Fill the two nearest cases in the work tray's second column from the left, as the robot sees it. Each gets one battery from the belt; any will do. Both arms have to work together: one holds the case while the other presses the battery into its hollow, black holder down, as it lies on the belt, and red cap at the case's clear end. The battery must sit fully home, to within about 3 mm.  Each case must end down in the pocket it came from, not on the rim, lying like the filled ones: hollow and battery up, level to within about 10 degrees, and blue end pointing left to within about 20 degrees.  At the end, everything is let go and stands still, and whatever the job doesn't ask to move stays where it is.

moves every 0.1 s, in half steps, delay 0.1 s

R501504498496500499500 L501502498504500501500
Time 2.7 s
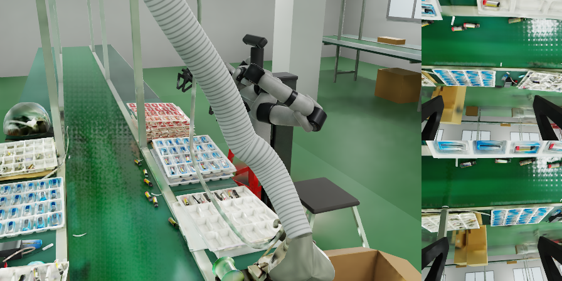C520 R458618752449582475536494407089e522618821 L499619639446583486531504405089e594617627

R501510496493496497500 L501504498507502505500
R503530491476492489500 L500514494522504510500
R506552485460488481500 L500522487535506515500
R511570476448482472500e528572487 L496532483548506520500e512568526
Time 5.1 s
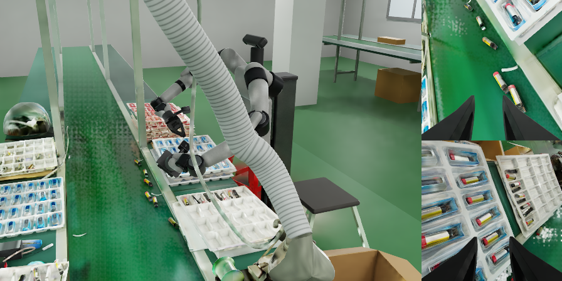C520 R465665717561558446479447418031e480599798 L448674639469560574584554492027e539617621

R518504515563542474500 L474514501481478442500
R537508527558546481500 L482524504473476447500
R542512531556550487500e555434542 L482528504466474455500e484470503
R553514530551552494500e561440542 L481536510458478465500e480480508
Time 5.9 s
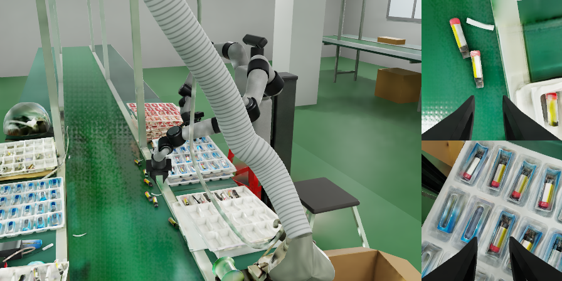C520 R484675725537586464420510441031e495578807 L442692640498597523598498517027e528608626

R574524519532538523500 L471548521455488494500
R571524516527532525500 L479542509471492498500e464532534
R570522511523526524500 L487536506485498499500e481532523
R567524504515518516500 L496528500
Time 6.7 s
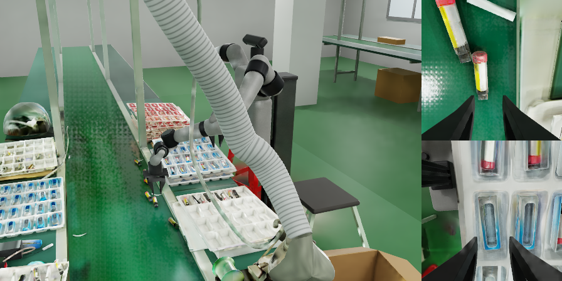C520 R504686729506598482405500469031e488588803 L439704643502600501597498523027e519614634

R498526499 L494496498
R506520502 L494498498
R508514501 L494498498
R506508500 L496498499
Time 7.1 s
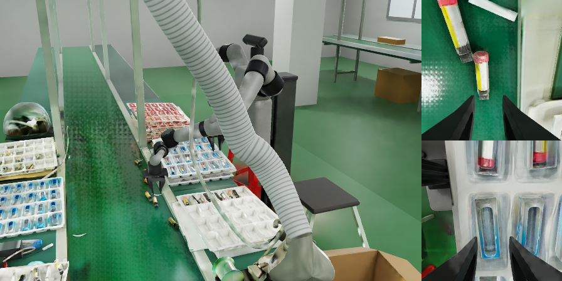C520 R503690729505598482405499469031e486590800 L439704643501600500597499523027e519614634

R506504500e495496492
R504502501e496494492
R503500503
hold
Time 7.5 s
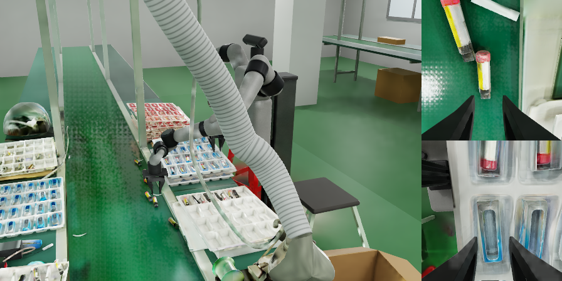C520 R504690729505598481405499469031e485590799 L439704643501600500597499523027e519614634

hold
hold
L497502501500498500500
R499502504500498500500 L495502502
R498506506499496502500 L492508504500496500500
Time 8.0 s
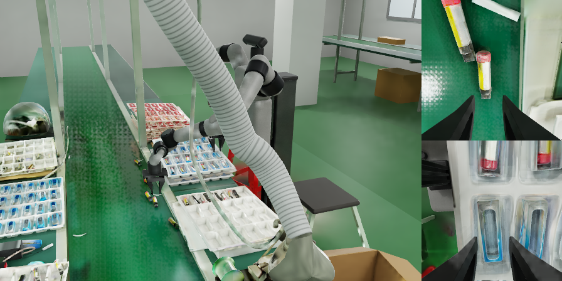C520 R504690729505598481405499468031e485590799 L438704643501600500597499523027e518615635

R498510506501494503500 L490514503
R501516503 L495526502
R503520499 L498532506
R503520499e490508488 L502536507
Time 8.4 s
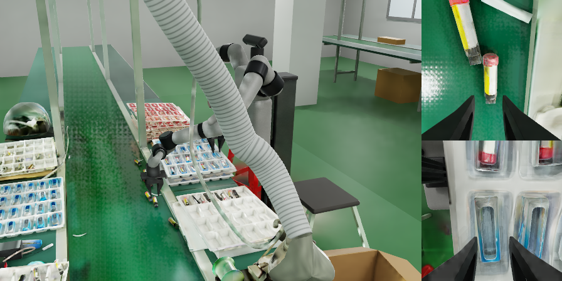C520 R503693730505598482406499467031e485590799 L437708643501600500597500526027e517617636

R503518497e492508488 L500536506
R503510497499498497495 L500528506
R503506497499498497495 L500522506
R503508499 L498510506
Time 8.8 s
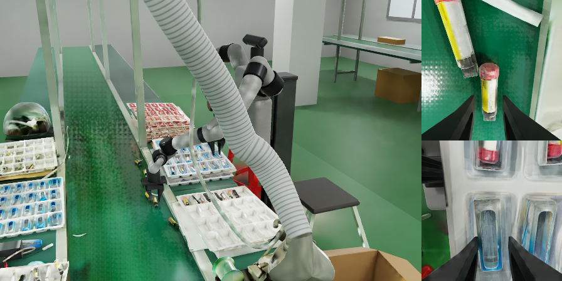C520 R503695730505598482406498467026e483592797 L437714643501600500597499525027e516620638

R504512500 L499504504
R505512498
R506510496
R505506498498500499473 L499500504500500500472
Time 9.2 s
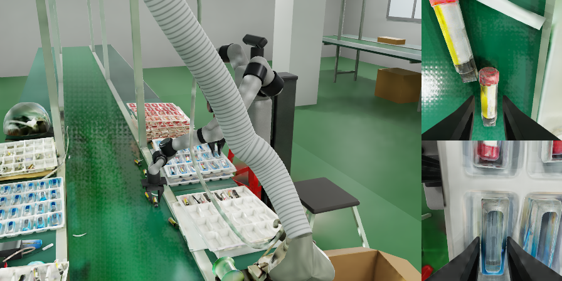C520 R503697731506598482406499466025e483593797 L437714643501600500597499525021e516620639

R503502497498500499473 L499500504500500500472
R501502496500498500476 L499500502500500500484
R501502496500498500476 L501500498500500500486
R503502497500498500476 L501500498500500500486
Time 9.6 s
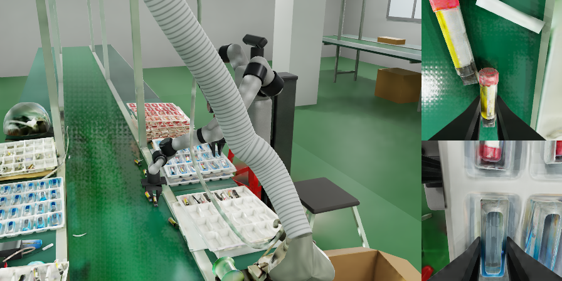C520 R503697730505598482406499466024e484591797 L437714644500600500597500525014e516619638

R504502500 L501500498500500500486
R503494499 L501494498
R501488496 L501486498
R499468497496500499490 L501462503
R498448495 L502438501
R485440482477500493490 L511420506504500500490
R475442469461500490490 L520416510508500501490e538464456
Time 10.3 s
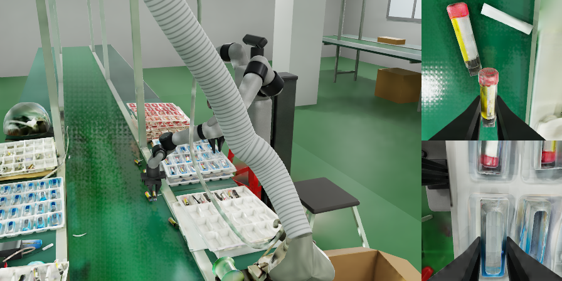C520 R503688726510595471406499465024e490584802 L437702646499600503597501524014e520614633

R456434462441504486490 L532400516515500501490e550458451
R447424453430504482490 L537386522518500503490
R440424456426506481490 L537374520518500503490
R440420448422504481490 L533368521518500504490
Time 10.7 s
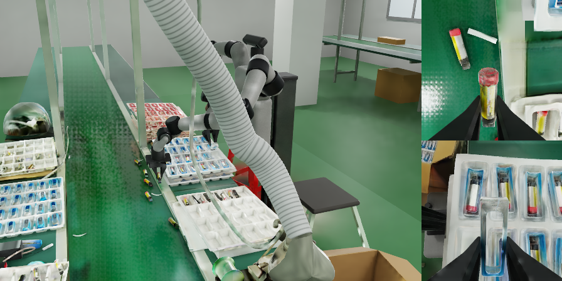C520 R494674717518572433406494468024e499578808 L442683652497599514598500522014e527606626

R455426449422504475490 L534370523518500503490
R458428448422502475490 L538374525519500501490
R460428442422500475490 L538372525518500503490e550460476
R465426440422498475490e449612483 L537372527518500503490e548464480
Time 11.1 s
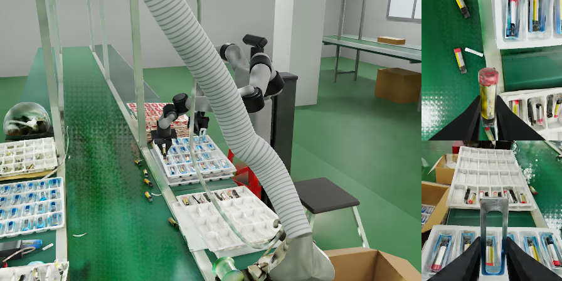C520 R483657706523521405404492474024e494589807 L448657658494596527598500521014e536595621

R463424439419498476490e455630477 L539378532519502501490
R464428442418498474490 L544386531520502499490
R467432441421498472490 L539376532518502503490
R461422438417498476490 L536368530518500504490
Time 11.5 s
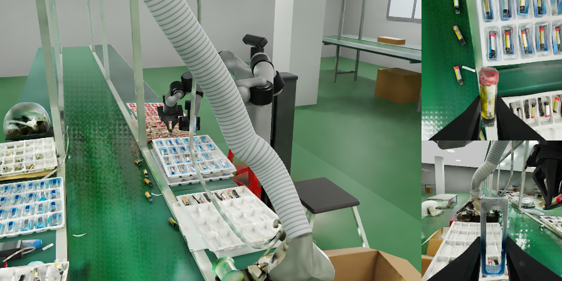C520 R472639694521456413402495479024e486617798 L455629666491590542598500519014e545586618

R458416440417500477490 L537380531516502502490
R460422440417500477490e526662403 L536392530516502502490
R467428445422498480490e542650394 L526424527513502500490
R469438452431498479490 L519456522507502498490
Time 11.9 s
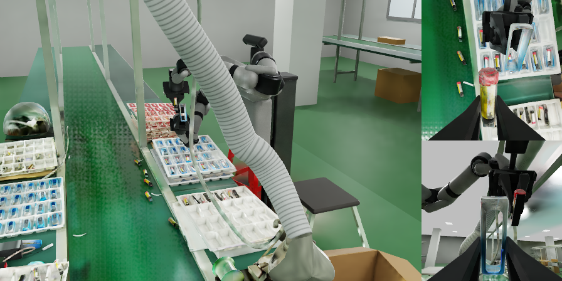C520 R463624685513418444402496483024e487639783 L460610671489586550598502518014e548579618

R480460467454498485490 L514492520
R488470481471500491490 L510510519
R494488493488500498490 L505514515
R497498497 L504512512
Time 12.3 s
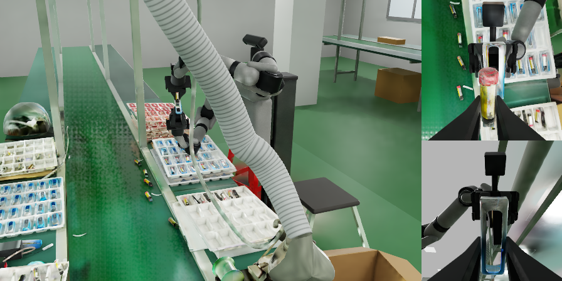C520 R461619680507407464402500482024e492651770 L461609674490585551598501518014e549578619

L505510508
L504506506
L505504504
L505504504
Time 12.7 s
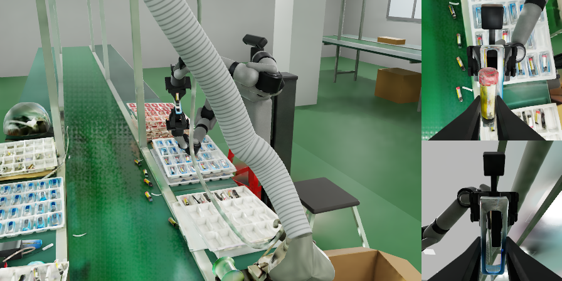C520 R461619680507407464402500482024e492652769 L461610674490585551598501518014e549578619

L505504504
L503504503
L503502503
hold
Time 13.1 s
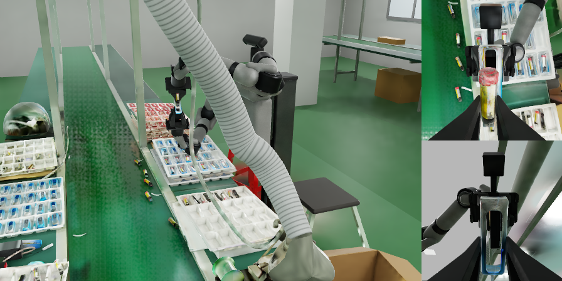C520 R461619680507407465402500482024e492652769 L461610675491585552598500518014e549579619

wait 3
L499500502
L500500504502498501490
L501502509
L498506510
L497512509
L495518513
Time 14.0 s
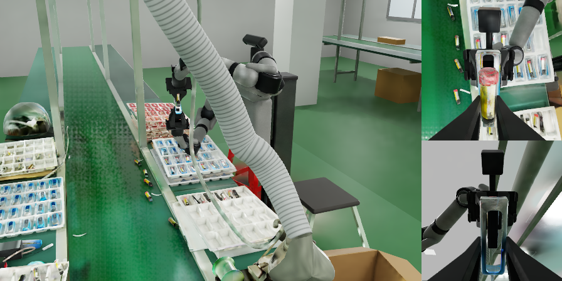C520 R461619680507407465402500482024e492652769 L462612677490585552598500519014e548579619

L495520513e497498503
L496518511e497496503
L496508505
L495498502
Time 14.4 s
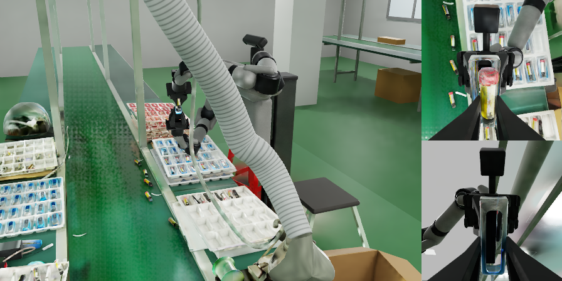C520 R461619680507407465402500482024e492652769 L462617679491585552598498519014e547580619

L495496502
L495496502
L496496500
L496496500
L496494500
L496496500
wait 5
L500498500
L499496497
L499496497
L498494495
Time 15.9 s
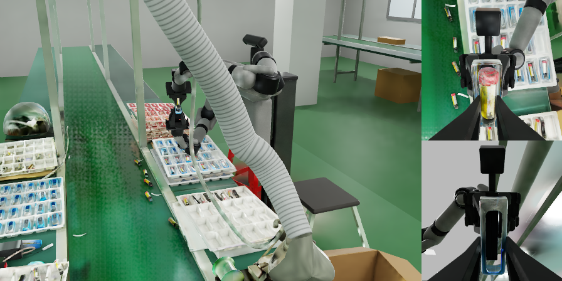C520 R461619680507407465402500482024e492652769 L461616680491584553598499519014e547580619

L498496495
L500496496
L501498498500500500514
L501498498500500500506
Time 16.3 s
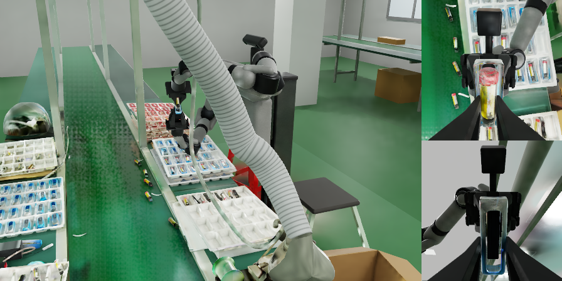C520 R461619680507407465402500482024e492652769 L461616679491584553598499519015e547579619

L500498496498498499505
L500498496
hold
hold
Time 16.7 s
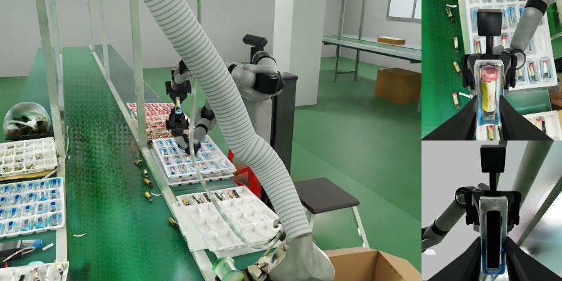C520 R461619680507407465402500482024e492652769 L461615679490585552598500519021e547579619

L501498496
L501494496
L503488493499500502500
L503486491e511480504
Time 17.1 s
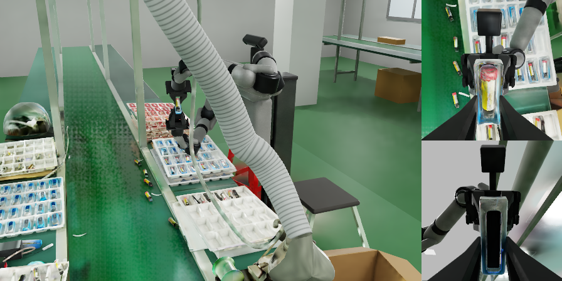C520 R461619680507407465402500482024e492652769 L461614679490585552598500519021e547579619

L503490493e509480503
L501494496
hold
L503504499
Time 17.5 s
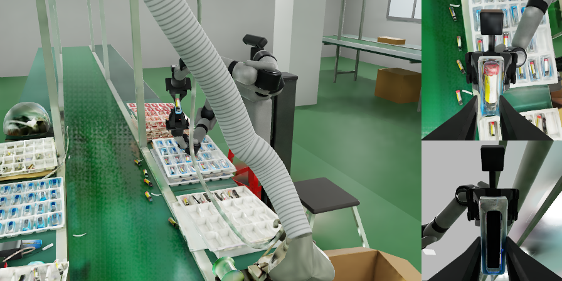C520 R461619680507407465402500482024e492652769 L461612678489585551598502519021e548577620

L504504501
L504504501
hold
hold
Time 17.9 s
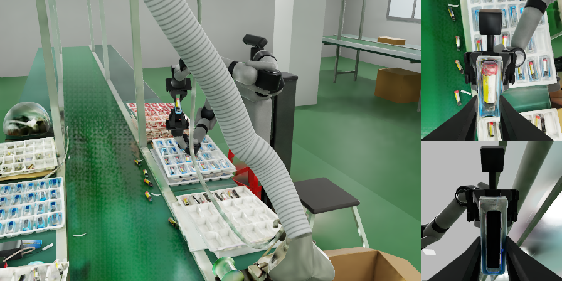C520 R461619680507407465402500482024e492652769 L461612678489585552598501519021e548577620

hold
L499502502500502500479
L499504502500502500479
L498510506498500499491
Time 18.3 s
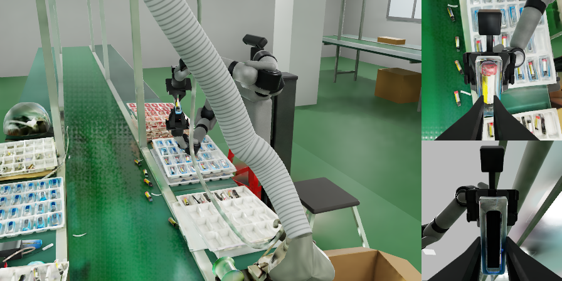C520 R461619680507407465402500482024e492652769 L461612678490585552598501518000e548577620

L497516509
L495522513
L495522513
L497522514
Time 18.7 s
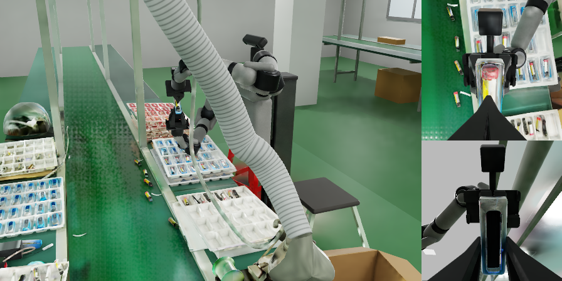C520 R461619680507407465402500482024e492652769 L461616680490585552598501519000e547578620

L498518512
L499514508
L500510506
L502506505e501492503
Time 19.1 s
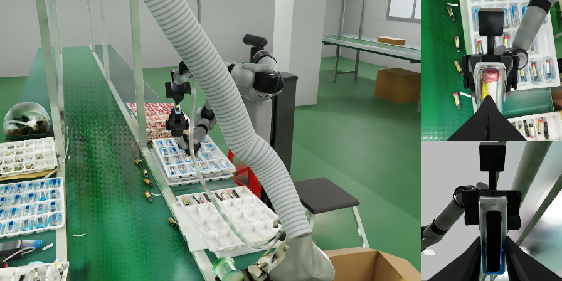C520 R460619680506407464402500482024e492652769 L460617680489585551598501519000e546578620

L502504505e503490503
L504490495
L505476487
L506480483514502503500
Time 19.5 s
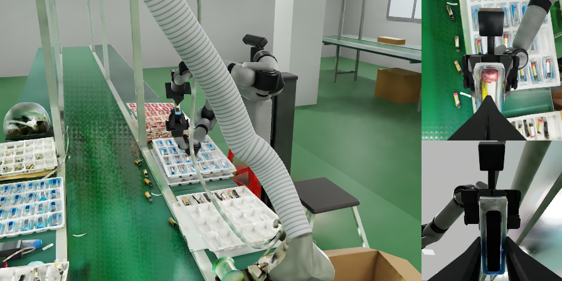C520 R460620680506407464402501482024e493652769 L461616680491585551598500518000e548577620

L501490479528500506500
L502512471547498507540
L504524467559498509540
L504530461557496506533
